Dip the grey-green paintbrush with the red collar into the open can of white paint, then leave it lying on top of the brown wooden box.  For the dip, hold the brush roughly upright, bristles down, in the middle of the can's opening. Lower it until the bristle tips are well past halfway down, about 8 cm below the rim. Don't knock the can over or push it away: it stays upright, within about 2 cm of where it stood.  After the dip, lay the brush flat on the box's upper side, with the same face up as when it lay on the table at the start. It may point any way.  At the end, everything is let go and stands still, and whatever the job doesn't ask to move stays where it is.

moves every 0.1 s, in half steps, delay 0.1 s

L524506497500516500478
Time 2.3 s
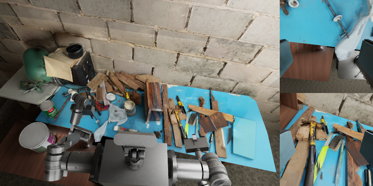C555 R604784367504536593597476505082e606762236 L401784396499600502600501494083e395759353

R504498500 L548514495502530498478
R504498500 L572520494502546496490
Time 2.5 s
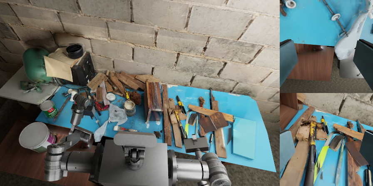C555 R604784367504536593597476505082e606762237 L406786395500600502599501483064e396759353

L588524491502556498500
R504498498 L594526489502558498500
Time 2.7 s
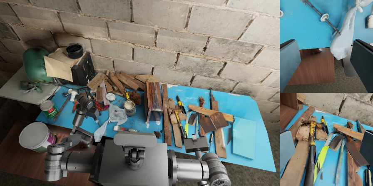C555 R604784367504536593597476505082e606762237 L415788394501600502593500462062e398761352

R504498498 L594526489502558496500
L594528489502558496500e512500503
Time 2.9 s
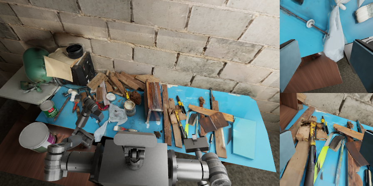C555 R604784367504536593597476505082e606762237 L425791393503600503582499443062e400761351

L592528489500556498500e512498505
L594530489500556498500
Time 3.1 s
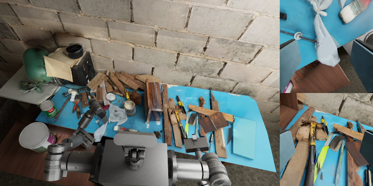C555 R604784367504536593597476505082e606762236 L435794392505600502567498426062e402761352

L597530488502554496500
L597532488502550498500
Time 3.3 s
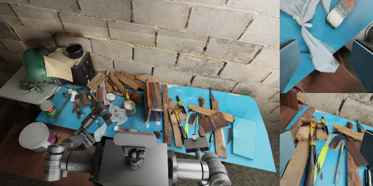C555 R604784367504536593597476505082e606762236 L445798391506600501551498414062e405761352

L599536488502550498500
L601536488502548496500
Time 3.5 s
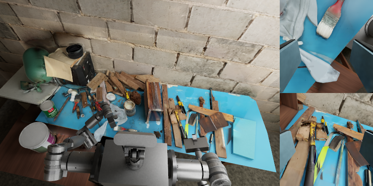C555 R604784367504536593597476505082e606762236 L456802389507600500533498406062e410760353

L603538486500546498500
L605540486500544498500
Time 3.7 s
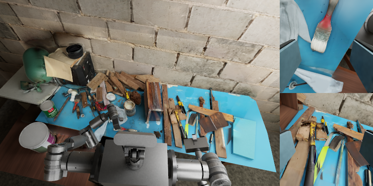C555 R604784367504536593597476505082e606762236 L467806388508600499516497401062e415759354

L605542488502542498500
L584532489502532498500
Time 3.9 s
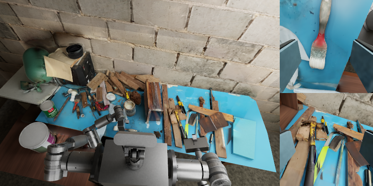C555 R604784367504536593597476505082e606762236 L478811387509600498500498400062e421757354

L562524492502524498500
L532512496500512500500
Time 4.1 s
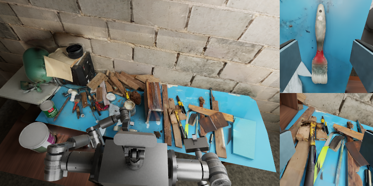C555 R604784367504536593597476505082e606762236 L484814386509600497490498400062e426755355

L510502499
hold
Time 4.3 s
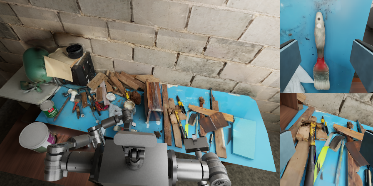C555 R604784367504536593597476505082e606762236 L486814385509600497489498401062e427754355

hold
hold
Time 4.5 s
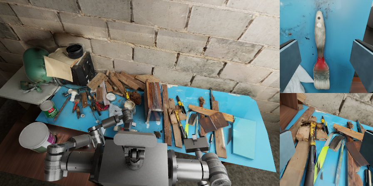C555 R604784367504536593597476505082e606762236 L486814386508600497489498401062e427754355

hold
L508526508500498496479
L515554515500498494479
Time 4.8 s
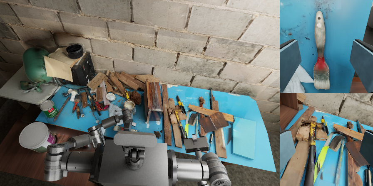C555 R604784367504536593597476505082e606762236 L487816387510599497489498401050e427754355

L513558511500498496490
L510554507
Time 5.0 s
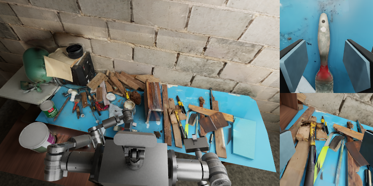C555 R604784367504536593597476505082e606762236 L488822388512599497490499400043e428755354

L508548502
L506544500
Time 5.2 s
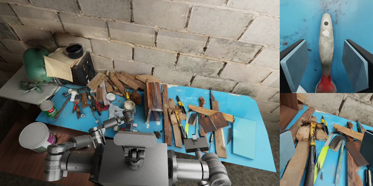C555 R604784367504536593597476505082e606762236 L489827389512599497491499400042e429755353

L504528500
L502512498
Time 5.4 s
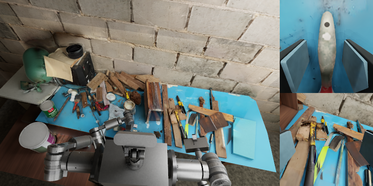C555 R604784367504536593597476505082e606762236 L489831388512599497491498400042e430755353

L502504500500500498460
L500500500500500498460
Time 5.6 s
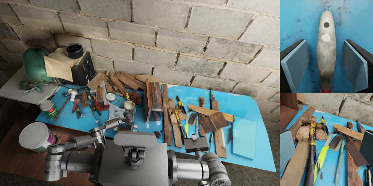C555 R604784367504536593597476505082e606762236 L490831388512599497490498400026e430755352

L500500500500500500475
L500500500500500500478
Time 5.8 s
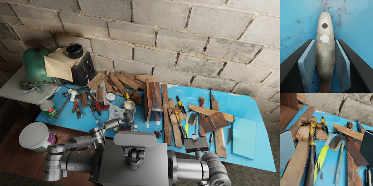C555 R604784367504536593597476505082e606762236 L490831388513599497490499400023e430755352

L500500500500500500478
L500500500500500500478
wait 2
L498472500
L494444502
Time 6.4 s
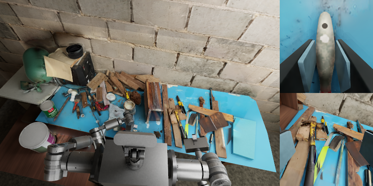C555 R604784367504536593597476505082e606762236 L490829388512599497490498401023e430755353

L492418506505496490490
L490400509509490483490
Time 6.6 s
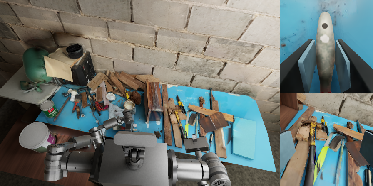C555 R604784367504536593597476505082e606762236 L489820389516599499491500400023e427756353

L491396511511484477490
L495394512514482469490
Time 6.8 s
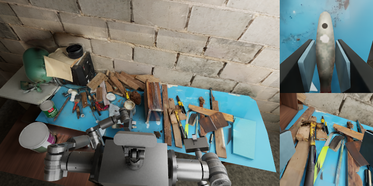C555 R604784367504536593597476505082e606762236 L488808390524597504497505400023e421758353

L493398512516480467490
L493394512518478465490
